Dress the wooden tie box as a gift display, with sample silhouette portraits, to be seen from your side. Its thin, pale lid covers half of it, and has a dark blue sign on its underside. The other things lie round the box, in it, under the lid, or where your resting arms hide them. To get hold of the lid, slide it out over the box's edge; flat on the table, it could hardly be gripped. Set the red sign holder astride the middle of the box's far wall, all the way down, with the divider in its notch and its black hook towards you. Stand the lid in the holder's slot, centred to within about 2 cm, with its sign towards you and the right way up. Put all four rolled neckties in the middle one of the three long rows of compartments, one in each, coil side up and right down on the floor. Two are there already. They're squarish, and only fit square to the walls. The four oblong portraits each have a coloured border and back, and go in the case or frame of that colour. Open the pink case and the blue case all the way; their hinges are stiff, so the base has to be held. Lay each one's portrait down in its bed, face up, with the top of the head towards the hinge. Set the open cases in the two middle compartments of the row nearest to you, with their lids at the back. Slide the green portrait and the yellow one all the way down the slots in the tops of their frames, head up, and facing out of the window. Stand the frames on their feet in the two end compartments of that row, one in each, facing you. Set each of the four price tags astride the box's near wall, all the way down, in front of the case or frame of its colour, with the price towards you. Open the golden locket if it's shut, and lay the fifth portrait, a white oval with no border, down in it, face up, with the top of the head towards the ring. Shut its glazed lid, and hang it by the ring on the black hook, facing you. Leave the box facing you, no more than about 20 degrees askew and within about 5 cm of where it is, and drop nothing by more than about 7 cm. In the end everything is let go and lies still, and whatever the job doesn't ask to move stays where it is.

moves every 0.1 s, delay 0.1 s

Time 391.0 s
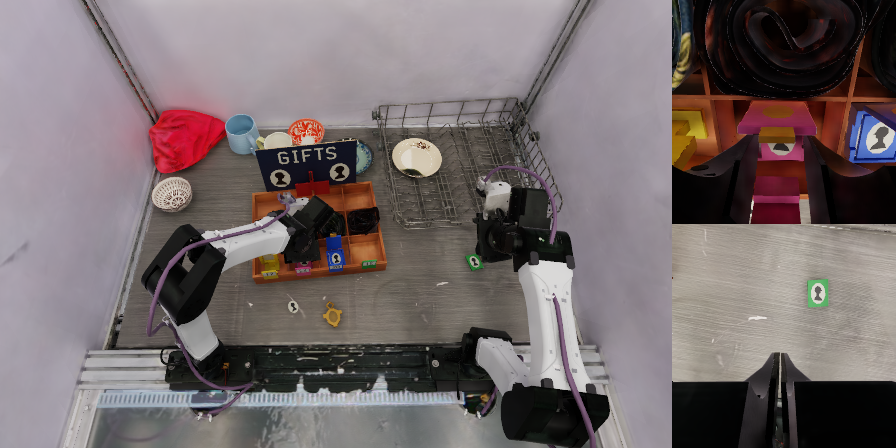C560 R577699347492582556598498517000 L474738361495592540599499513033

L497508496498502502490
L496507495498502502490
L497507495498502502490
L496507495498502502490
L496507495498502502490
L497507495
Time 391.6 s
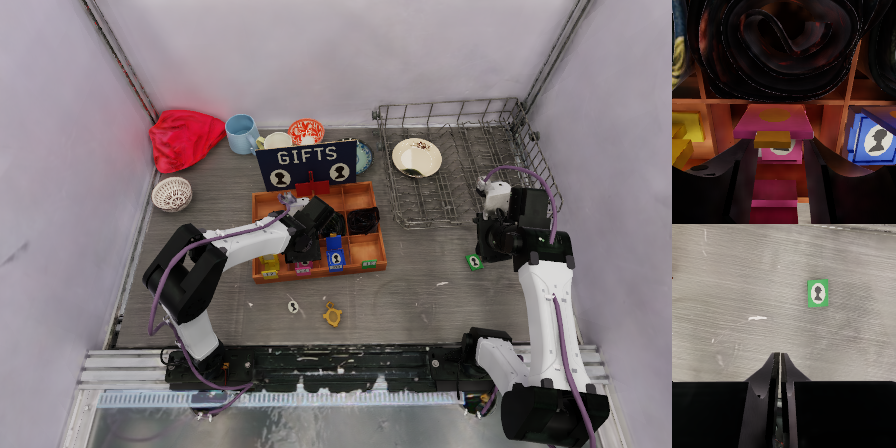C560 R577699347492582556598498517000 L475739361496591540599499513033

L497507495
L497506495
L497506495
L497506495
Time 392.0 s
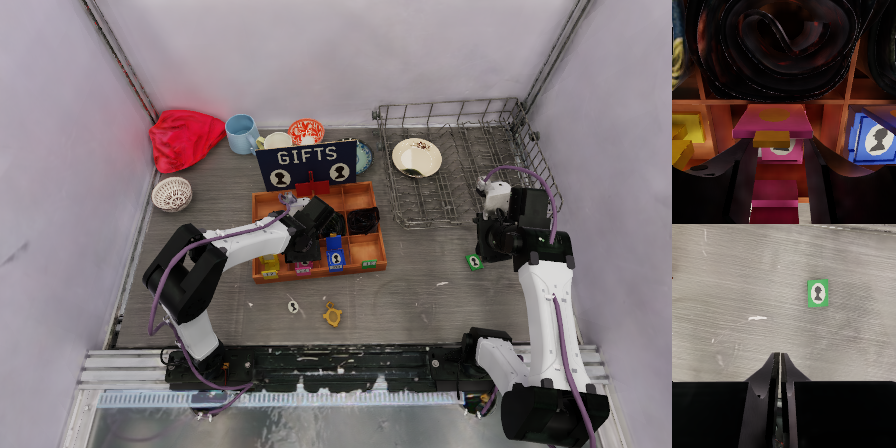C560 R577699347492582556598498517000 L475739361496591540599500512033

L497506495
L497506495
L498502497
L498498498499500501490
L497494496
L496490494
L496490494
L496491494
L496491494
L497491495
L496491494
L496491494
L497491495
L499491498
L503491502
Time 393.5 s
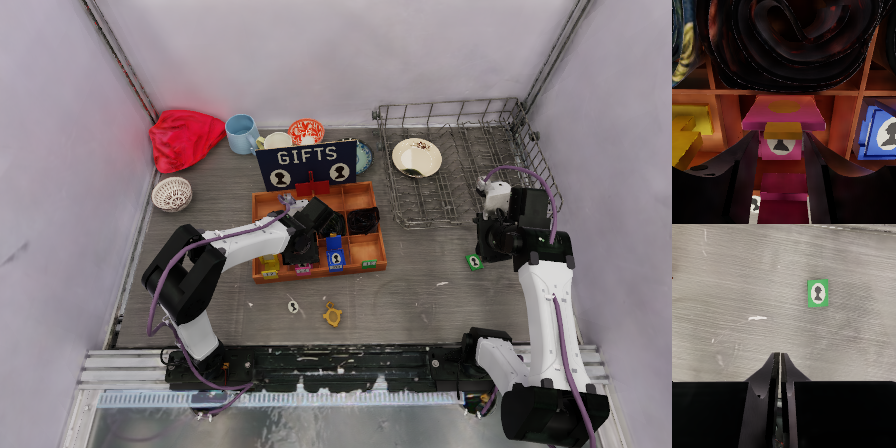C560 R577699347492582556598498517000 L473738359493592537599503511033

L504493505
L505495505
L504497505
L504497505
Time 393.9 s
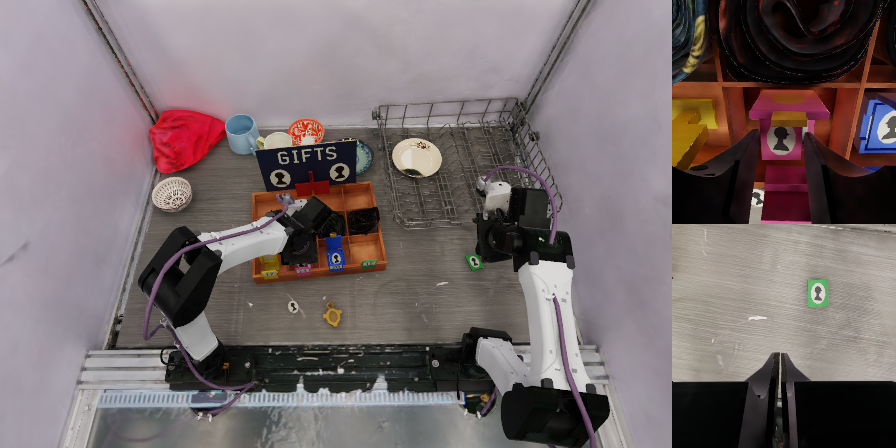C560 R577699347492582556598498517000 L472737358494592538599502511033

L504497505
L504497505
L504497505
L503498505
L502499504
L501500502
hold
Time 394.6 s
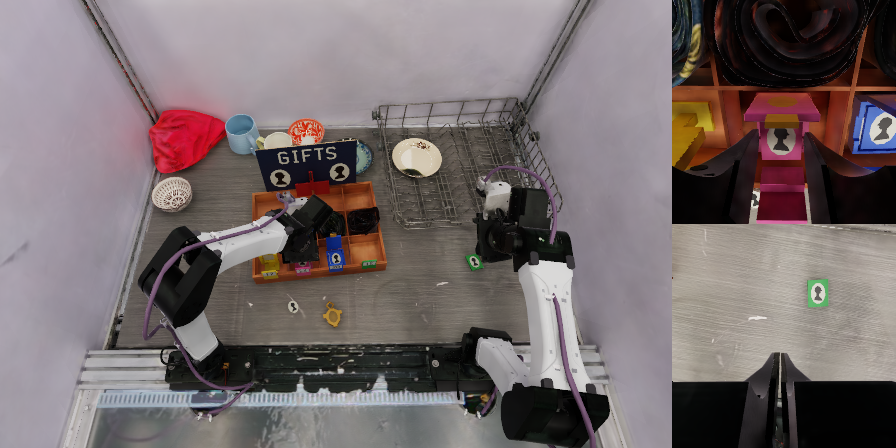C560 R577699347492582556598498517000 L473736359495592539599501511033

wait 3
L499503500
L499507500499499500490
L499507500
L499507499
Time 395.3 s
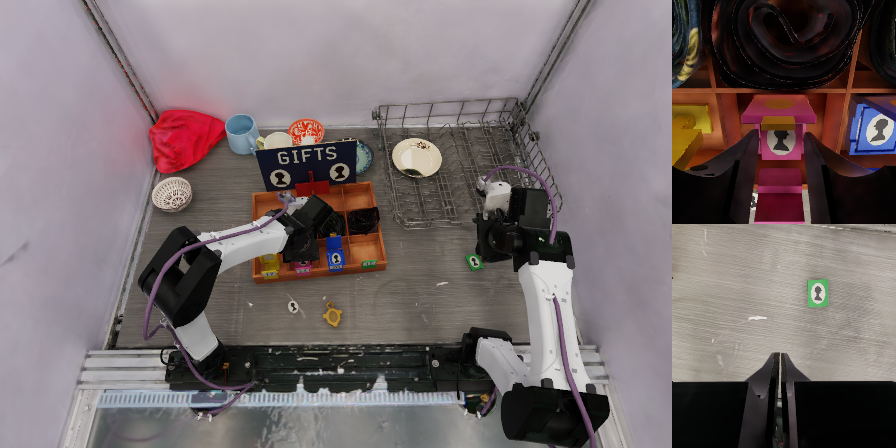C560 R577699347492582556598498517000 L474736360496592540599500511033

L498508498
L498508497
L498508497
L497508497
L497508497
L497508497
L497507496
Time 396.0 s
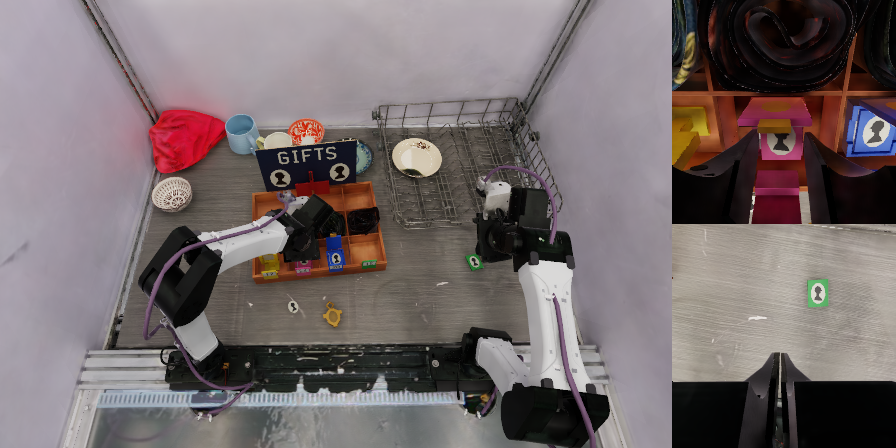C560 R577699347492582556598498517000 L474737360496591540599499511033

L498505497
L498503497
L498502498
L498502498
L498502498
L498502498
L498502498
L498501499
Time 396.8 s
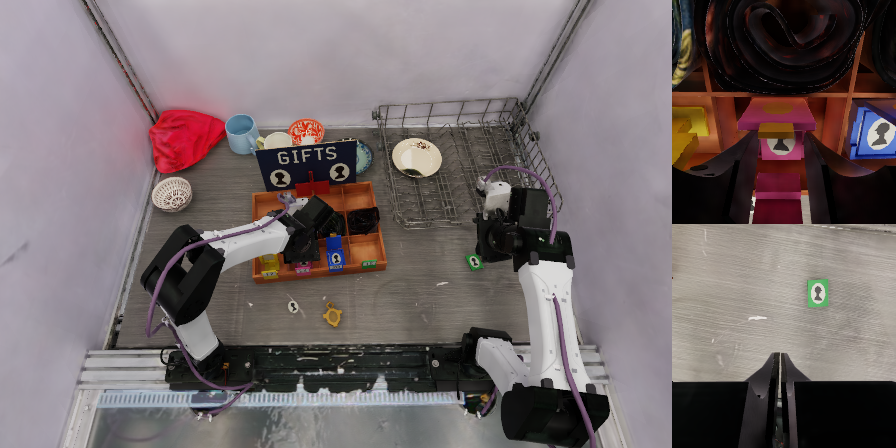C560 R577699347492582556598498517000 L474738360495592539599500512033

hold
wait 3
L500502499
L500505499
L500507499
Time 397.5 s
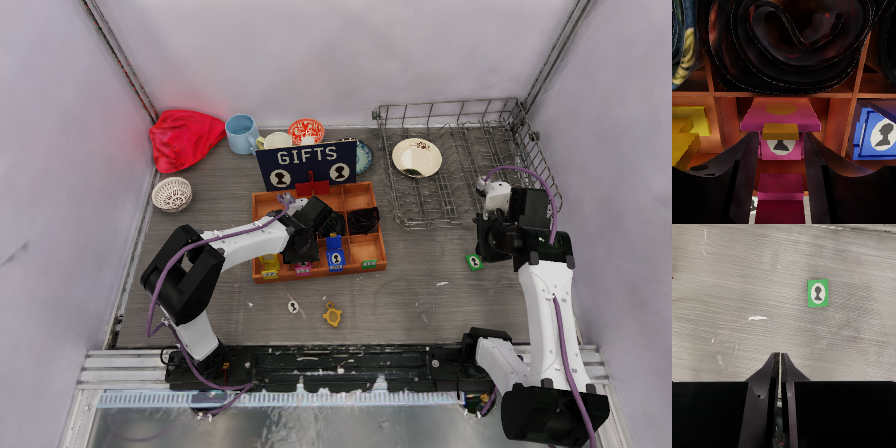C560 R577699347492582556598498517000 L474738360495592539599500512033

L501508501
L502506501
L501504501
L501502501
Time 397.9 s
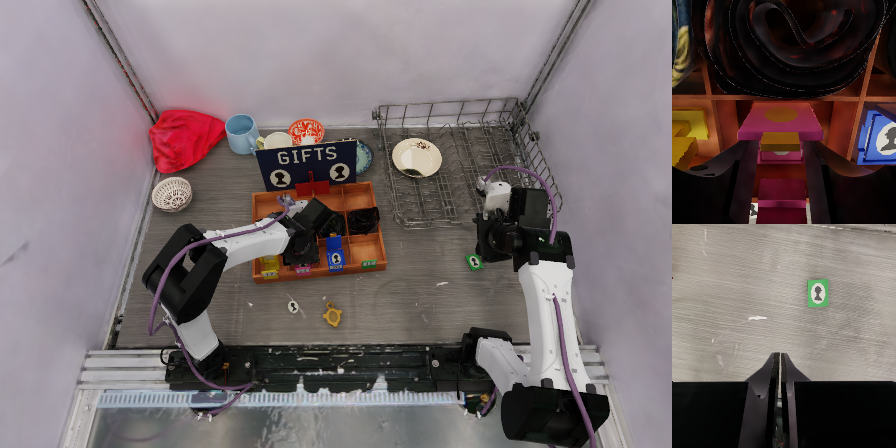C560 R577699347492582556598498517000 L473740359495592538599501512033

L501502501
L501502500
L501502500
L501502500
L501502500
L500502500
L500502500
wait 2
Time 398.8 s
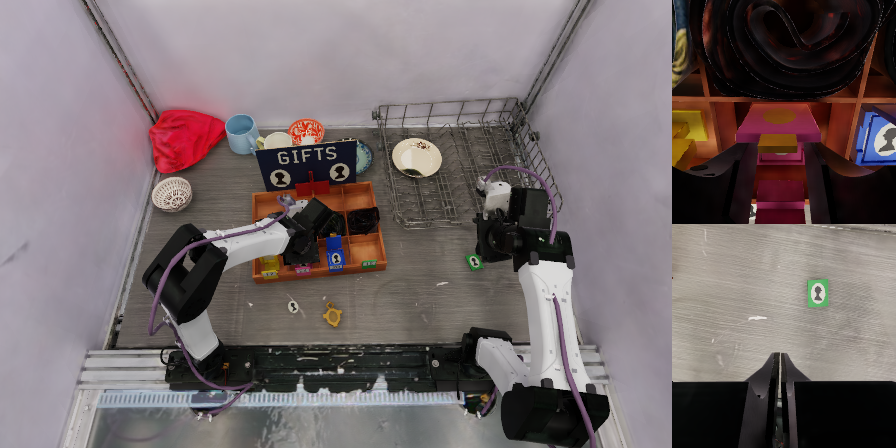C560 R577699347492582556598498517000 L474740360495592539599500512033

hold
L500502500499500500514
L500502499499500500509
L500502499499500500508
L501502499
L500502499
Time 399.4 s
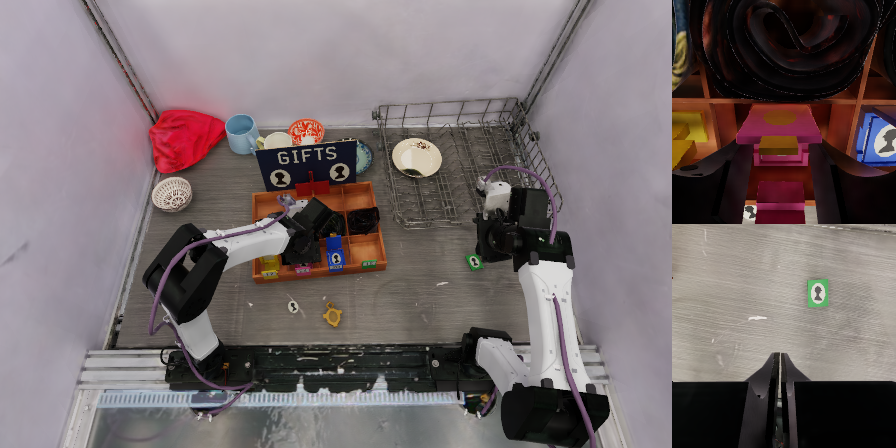C560 R577699347492582556598498517000 L474740360495592539599500512041

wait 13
L500501499
L501496499
L501491500
L502481499
L502470499
L502455497
L503440497
L501425499501500499537
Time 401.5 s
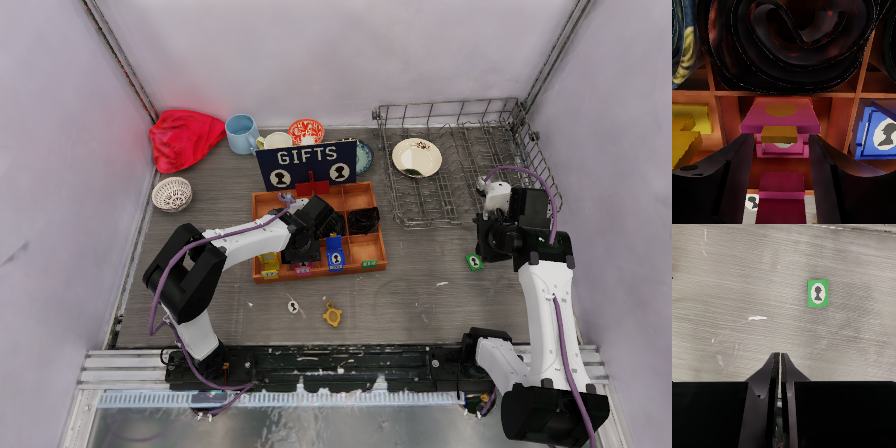C560 R577699347492582556598498517000 L473737360493593536599502512041

L496413500501500498537
L495428499501500498526
L479444496499502499500
L461461493495504502500
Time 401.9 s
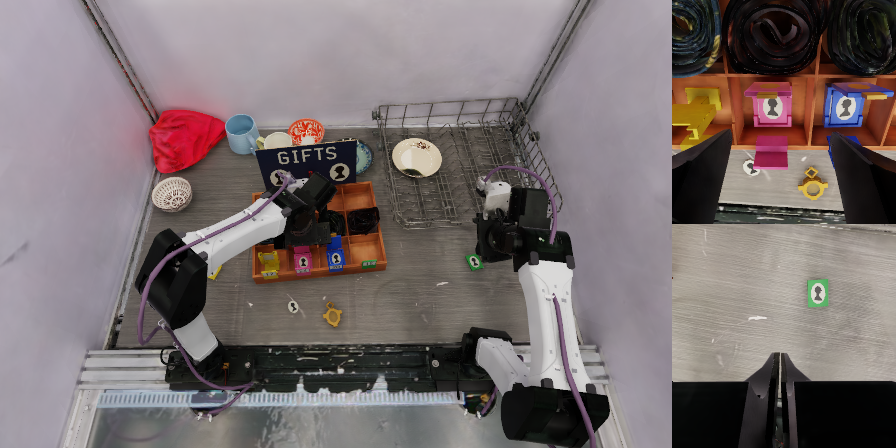C560 R577699347492582556598498517000 L476720362496592538599500512078

L451465495494505503500
L450465496495507501500
L453465495496509499500
L454467494496510498500
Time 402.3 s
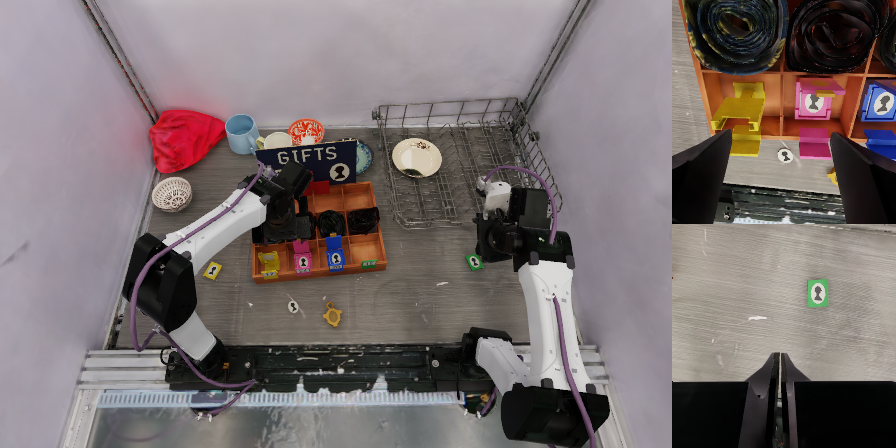C560 R577699347492582556598498517000 L462716363493595531599504512078

L453471491497511498500
L453476488496512498500
L453479485497513498500
L453483481497514497500
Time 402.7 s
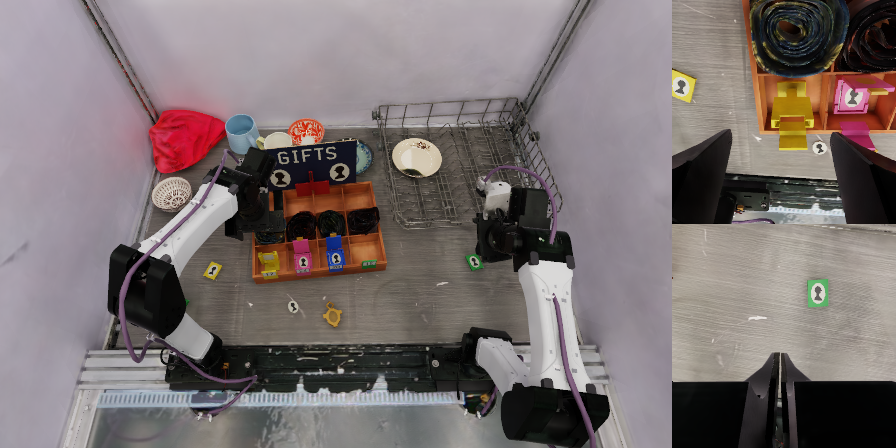C560 R577699347492582556598498517000 L448712363496596527600503507078

L454485478497514497500
L456485478498514496500
L459486476500515495500
L460487475501515495500
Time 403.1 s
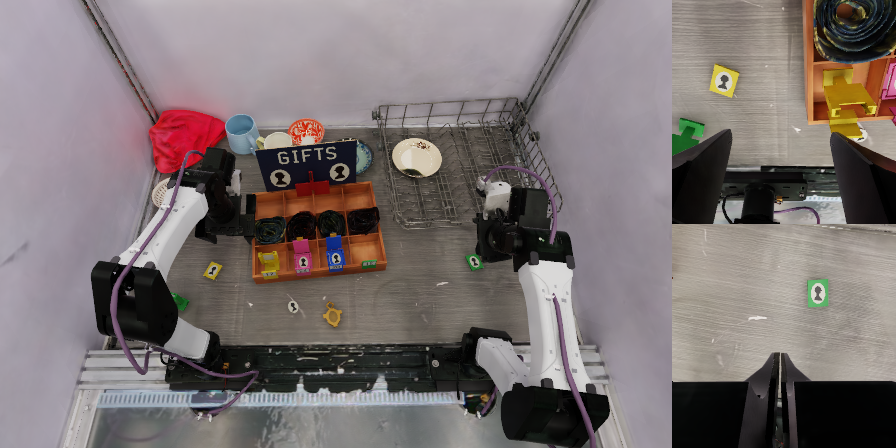C560 R577699347492582556598498517000 L432712360499597523600501500078

L462488473502516494500
L464487472504516494500
L465489471505517494500
L470490470506516494500
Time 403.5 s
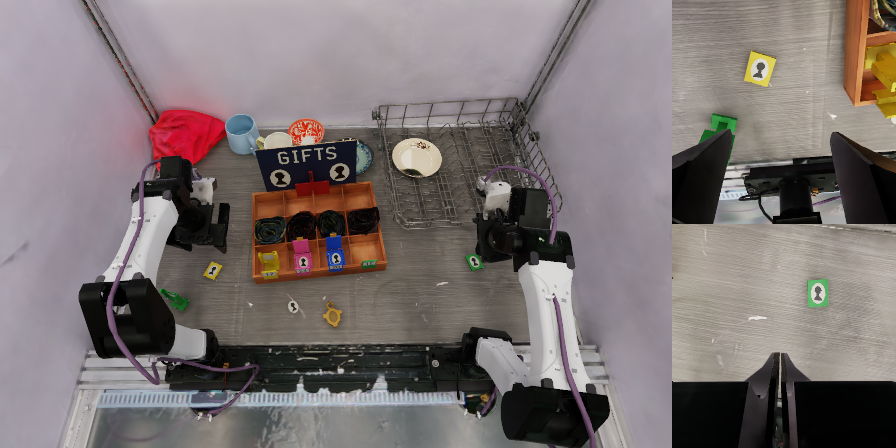C560 R577699347492582556598498517000 L417712354505597522600496493078

L473490469508517495500
L475490469510517495500
L482490473510516496500
L482491472513517497500
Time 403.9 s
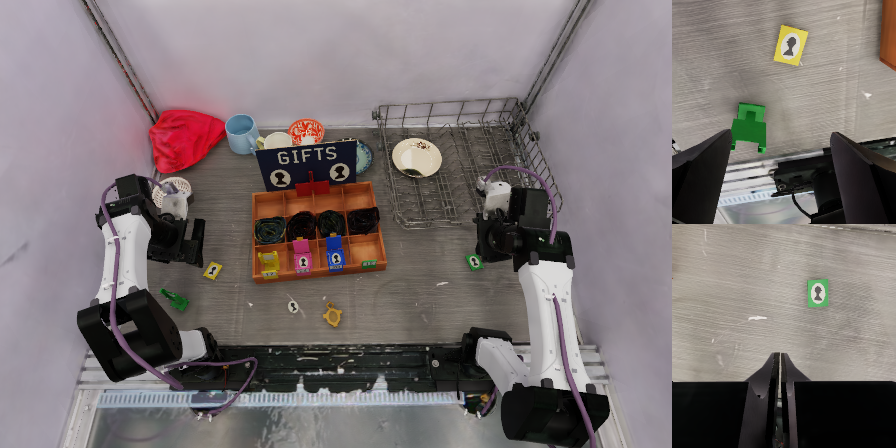C560 R577699347492582556598498517000 L406713347510596525599493486078

L485492472515517498500
L490492475514515498500
L494492479515514500500
L498492485515515501500
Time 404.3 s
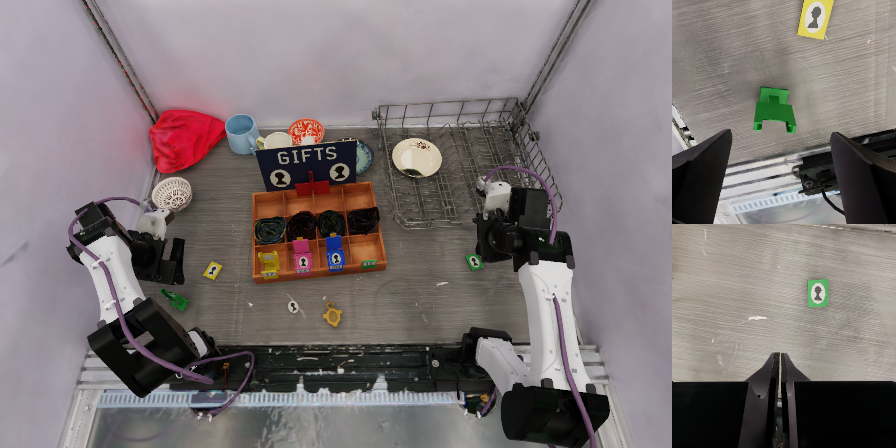C560 R577699347492582556598498517000 L396714338514593534597494478078

L500495486514513501500
L500493489513511502500
L505495495510509501500
L508496499508508500500
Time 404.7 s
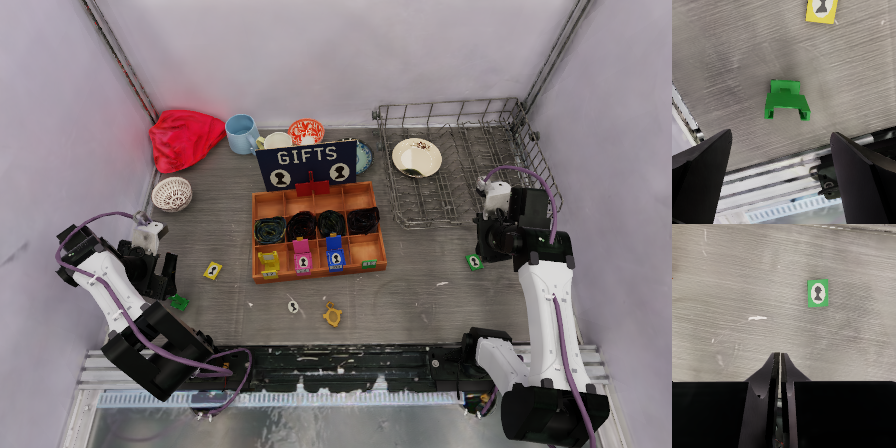C560 R577699347492582556598498517000 L393715333515590541595498470078

L509498501507506499500
L508499502506504500500
L506499503506503500500
L505498503506503501500
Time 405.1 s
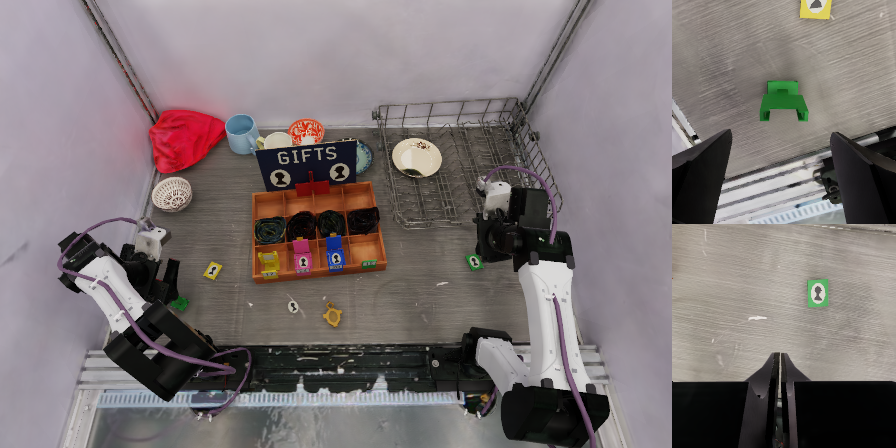C560 R577699347492582556598498517000 L394718332517589542594498466078

L505495504506502501500
L505493504506502500500
L505490504506502500500
L505489504506502500500
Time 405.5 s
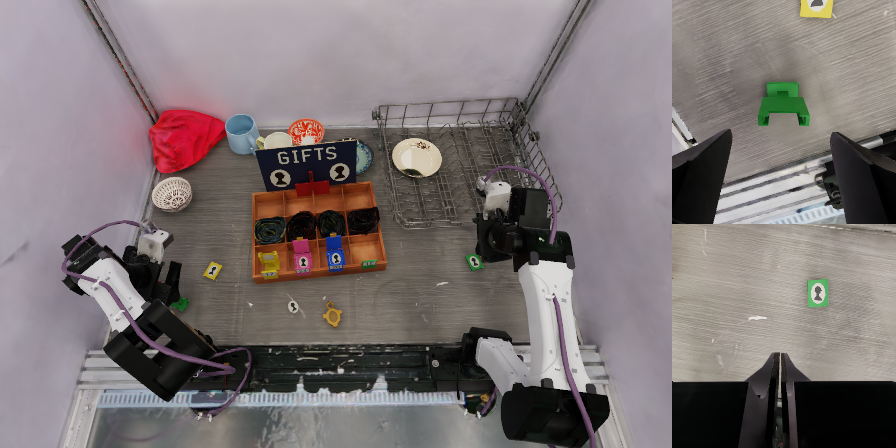C560 R577699347492582556598498517000 L394720332517589542594498466078

L506489503506502500500
L506489503505501500500
L506490502505501500500
L505493501
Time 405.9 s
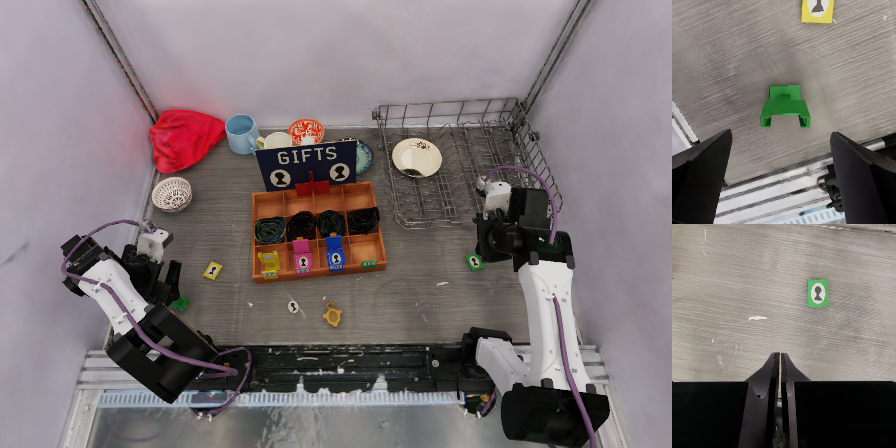C560 R577699347492582556598498517000 L394719333516588545594501465078

L504497500
L503499499
hold
hold
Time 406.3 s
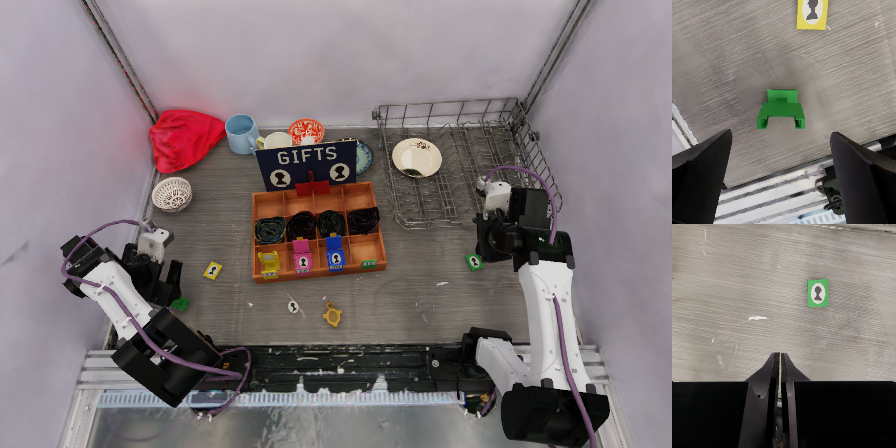C560 R577699347492582556598498517000 L395718333517587547593501464078

hold
L498499500
L498499500
L498499500
L498499501
L498499501
L498499501
L498508503500500501484
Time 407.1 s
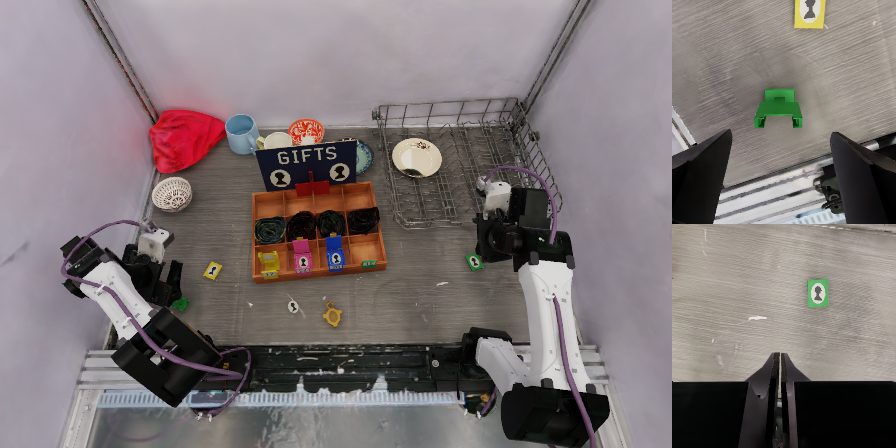C560 R577699347492582556598498517000 L395718333518587547593500464078

L498515504500499501484
L498518504499499501489
L499523502
L500522501
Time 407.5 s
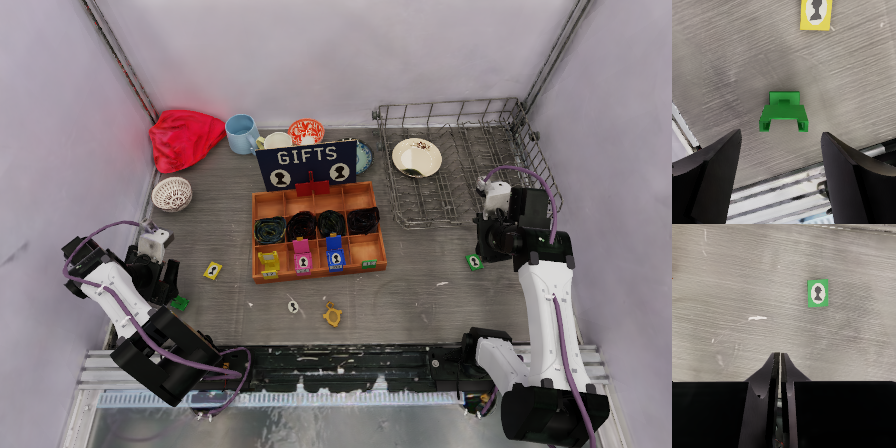C560 R577699347492582556598498517000 L394719334517586547594501465062

L500521500
L501519500
L501517499
L501517499
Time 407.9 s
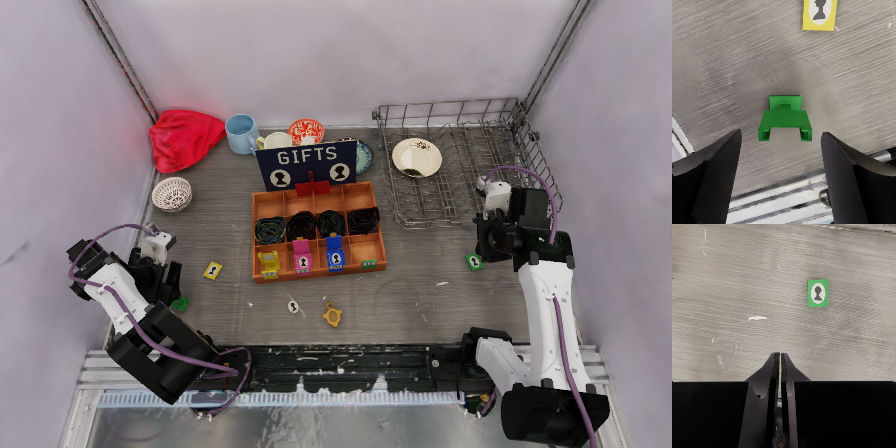C560 R577699347492582556598498517000 L394723334517586547594501465062

L501517499
L502518498
L502515498
L502512498
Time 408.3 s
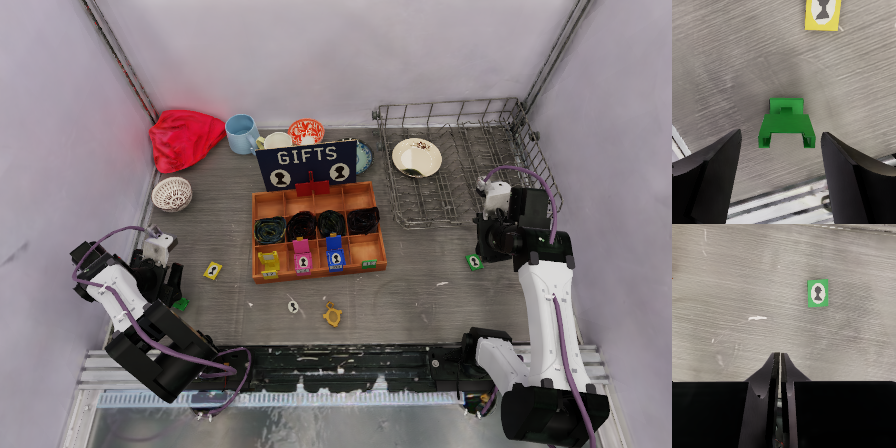C560 R577699347492582556598498517000 L394726334517586548594501465062

L502510498
L503510498
L503510497
L503508497
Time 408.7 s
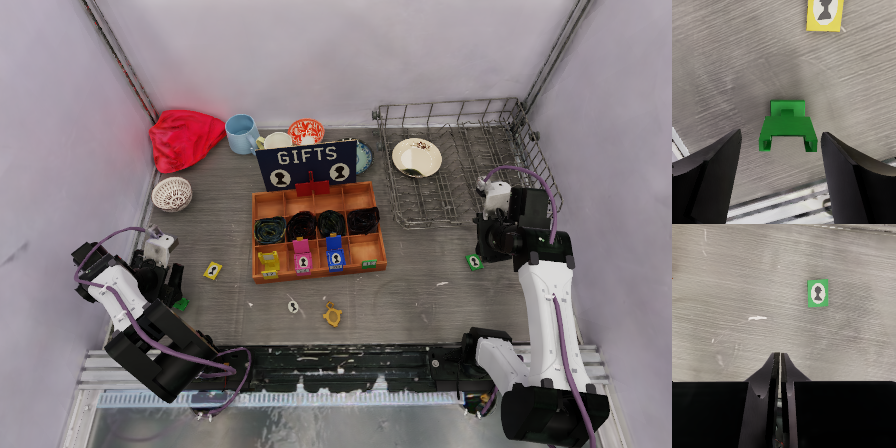C560 R577699347492582556598498517000 L394727335517586548594501465062

L500505498
L499502499
hold
hold
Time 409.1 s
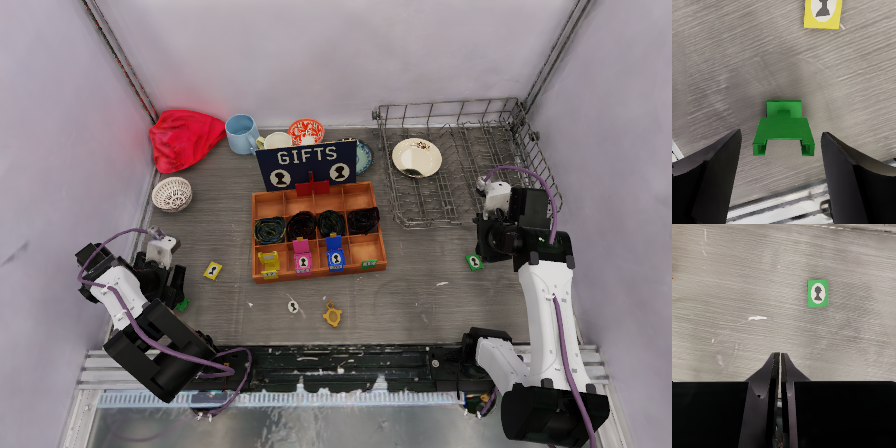C560 R577699347492582556598498517000 L395728334516587546594501466062

hold
hold
hold
L501500500501500499460
L501500500500500499460
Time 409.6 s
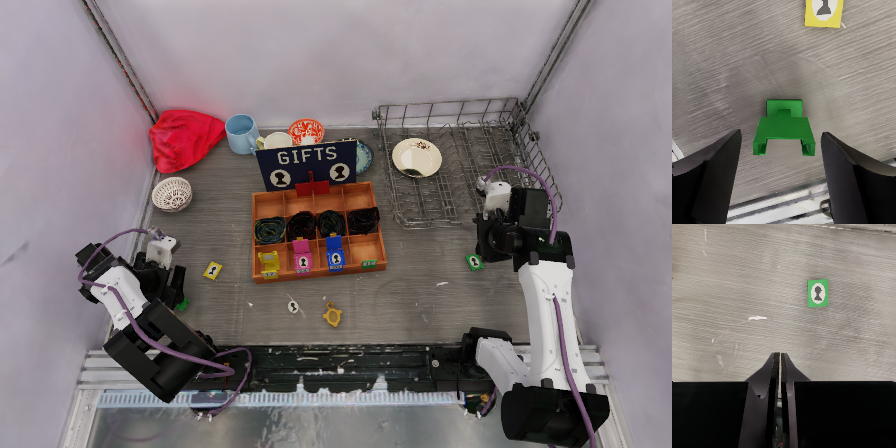C560 R577699347492582556598498517000 L394728334516587546594501466057

L501500500501500499460
L501500500500500499460
L501500500500500499460
L501500500500500499460
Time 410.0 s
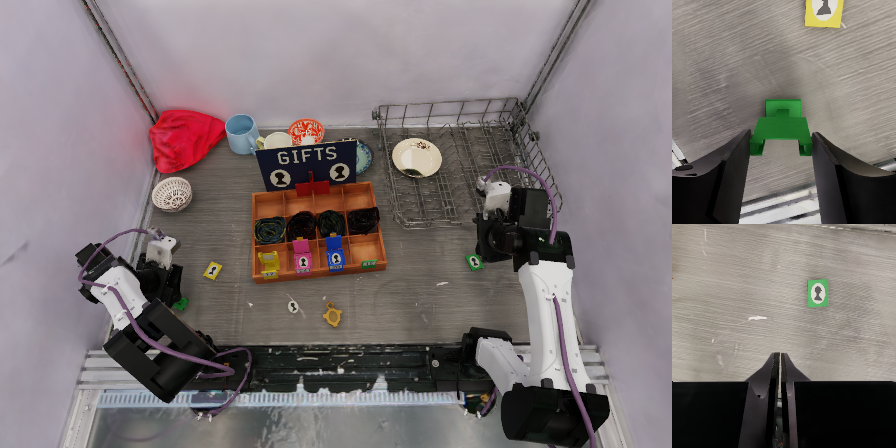C560 R577699347492582556598498517000 L394729334516587546594501466046

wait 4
L503487503
L504474506498500499490
L507467518494498499490
L508463531492497500490
L508469534489494501490
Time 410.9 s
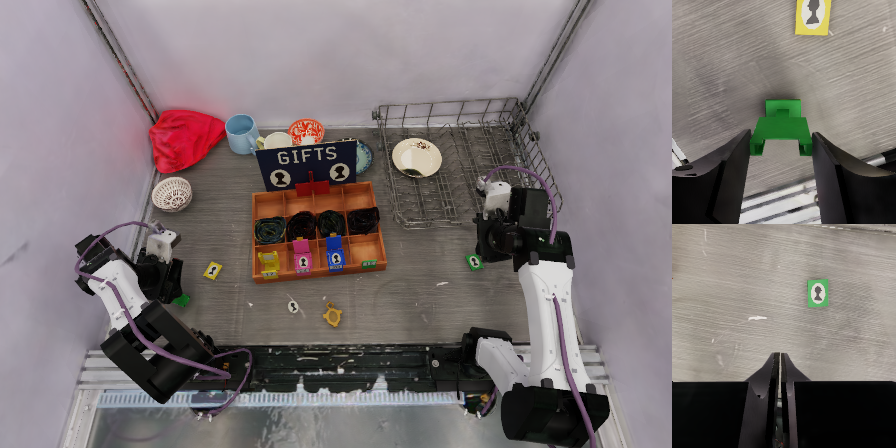C560 R577699347492582556598498517000 L396725335519588544594498465046

L511475531488490501490
L511477530489487503490
L513476532490487505490
L507480523494488505490
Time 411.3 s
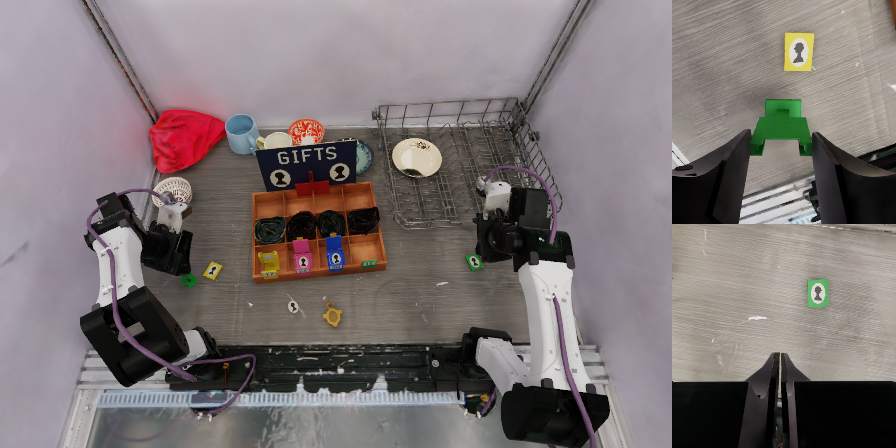C560 R577699347492582556598498517000 L403717348520592534593492465046

L508481523496488506490
L512481523497488506490
L517478531497488507490
L513480527499491507490
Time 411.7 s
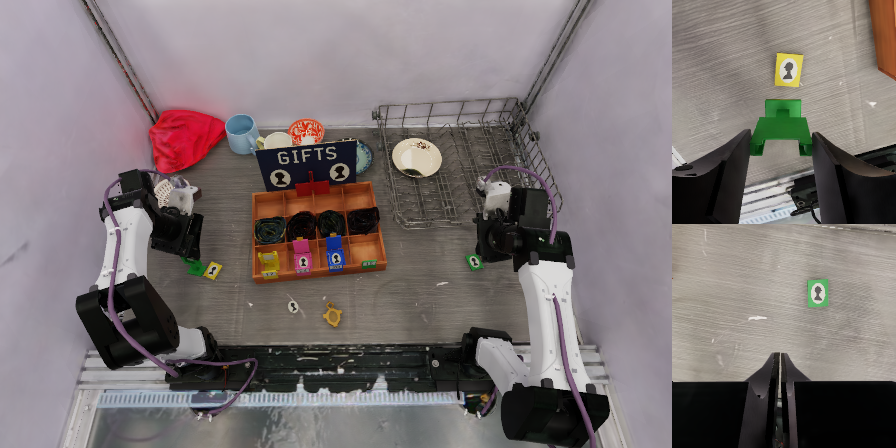C560 R577699347492582556598498517000 L409714355516595528596492472046

L514482525500490507490
L516482523500489507490
L523480529501489507490
L517482525502491506490
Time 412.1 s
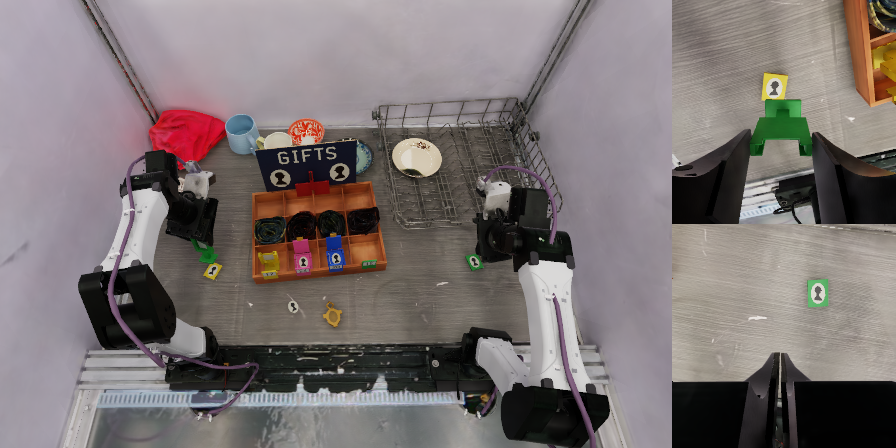C560 R577699347492582556598498517000 L416711362512596525597494476046

L518483522503490506490
L520483521504489506490
L528481526504490507490
L522482523505492506490
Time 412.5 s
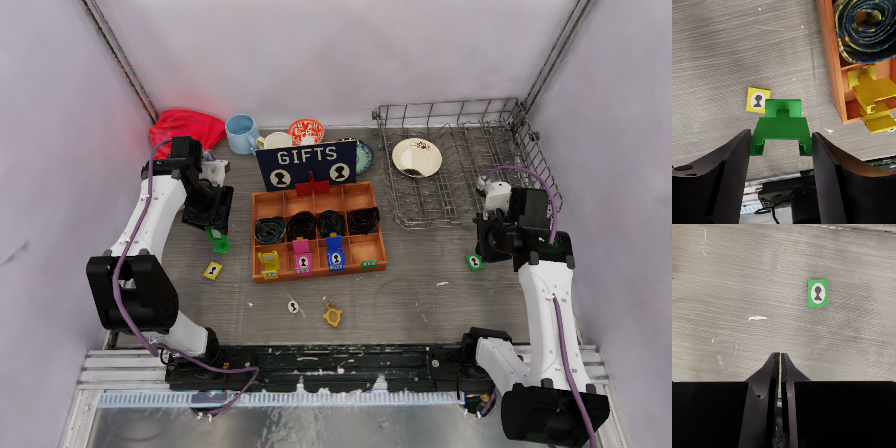C560 R577699347492582556598498517000 L425709368508597525598497481046

L522483521506491506490
L522484518506490506490
L530481522507490506490
L524483520507492504490
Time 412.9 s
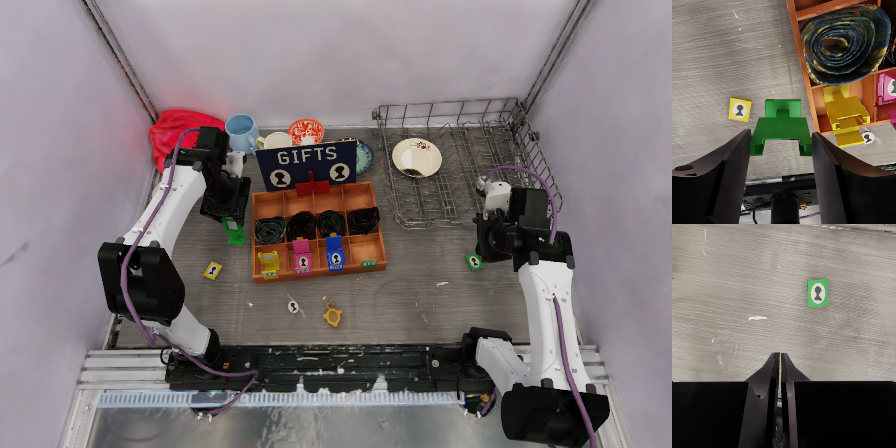C560 R577699347492582556598498517000 L435707372505597526599499485046

L525484518508491504490
L525484515508490504490
L533482519509490504490
L527483517509493504490
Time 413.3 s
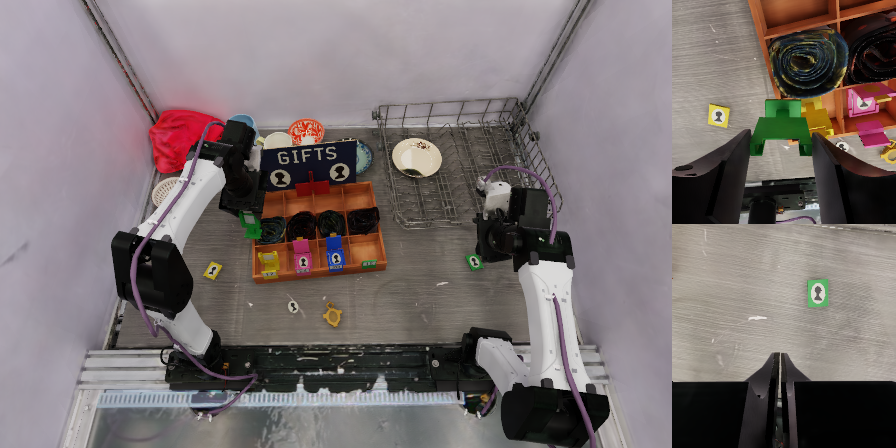C560 R577699347492582556598498517000 L445705375502596527599501489046

L527484515509492503490
L526484513509490503490
L534482514510490503490
L527483513510492502490
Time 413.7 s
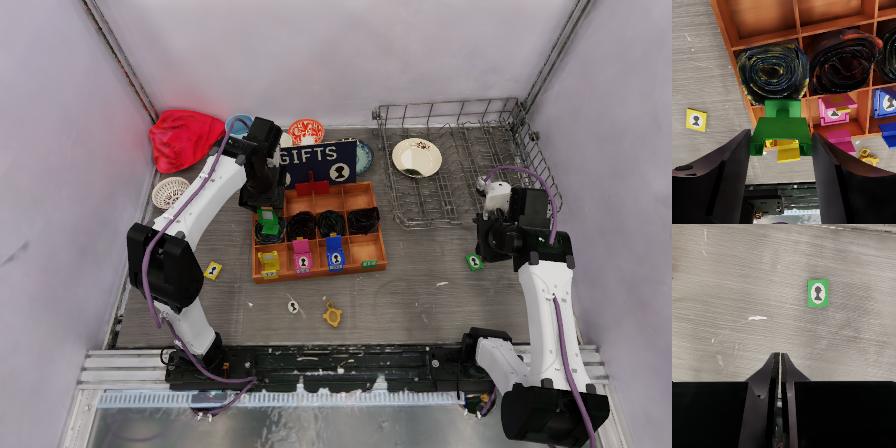C560 R577699347492582556598498517000 L456704377501595530600502492046

L528484510510492502490
L528484509511491501490
L535482511512491501490
L528484510511493501490
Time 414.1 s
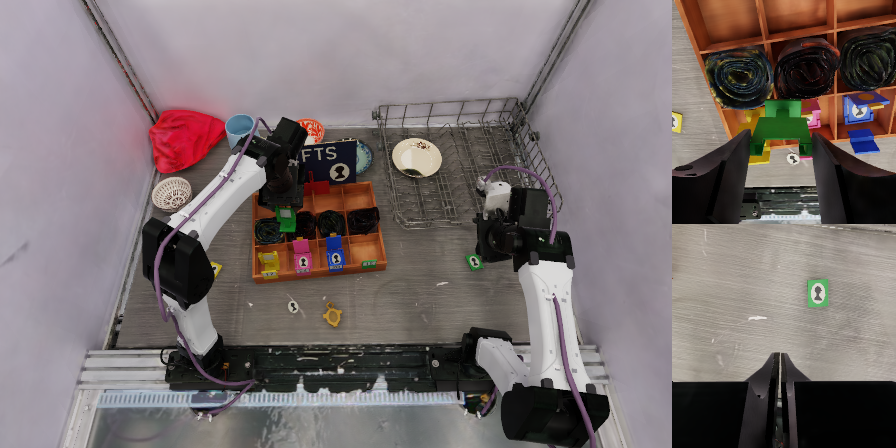C560 R577699347492582556598498517000 L465703378500595533600502496046

L529484508511492500490
L529484507511491500490
L536482507512491500490
L529483507512493500490
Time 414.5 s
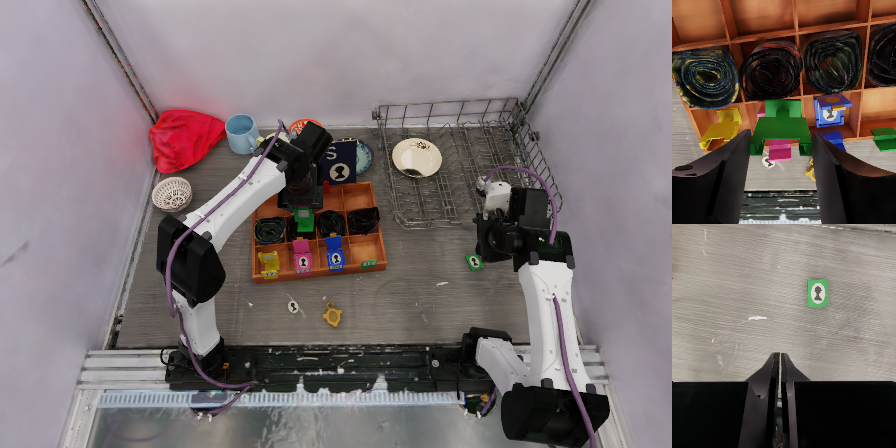C560 R577699347492582556598498517000 L478703377499593537600501499046

L529485504511493499490
L528485503511491499490
L535484503513491498490
L527484505512492499490
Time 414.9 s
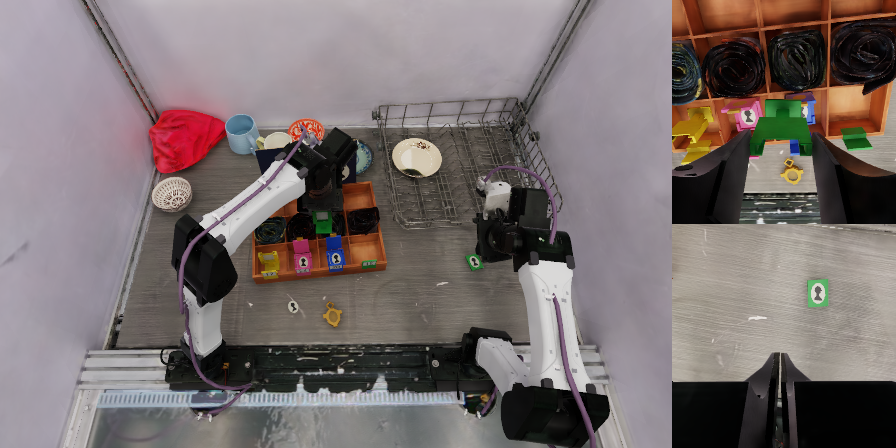C560 R577699347492582556598498517000 L489702375500592540600499502046

L529486499511493498490
L529485500512492497490
L535484499513491497490
L526485501512493498490
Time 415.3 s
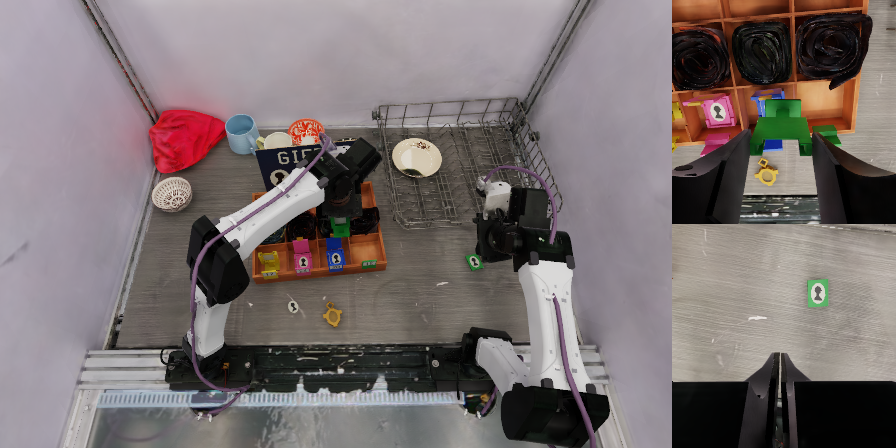C560 R577699347492582556598498517000 L500702371501590544600497504046

L529488498511493498490
L526491497510493498490
L530491496511492498490
L523490499510493499490
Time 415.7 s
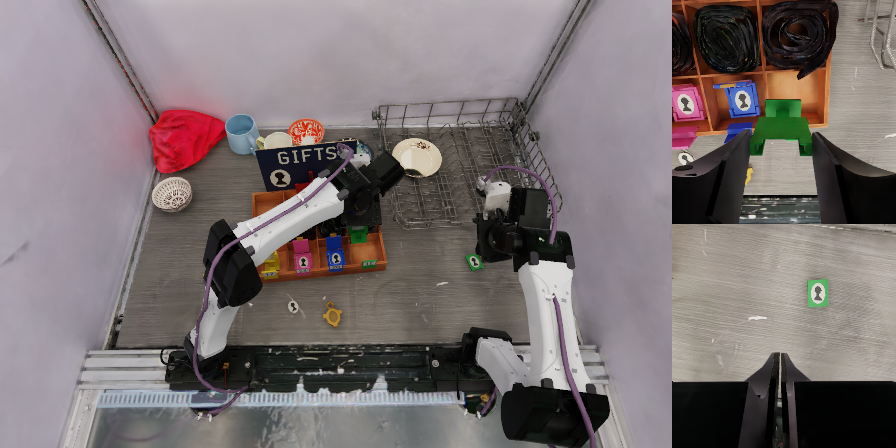C560 R577699347492582556598498517000 L510704367501589546600495506046

L514498501507495501490
L503502507505495503490
L498505511504495505490
L497505512504495505490
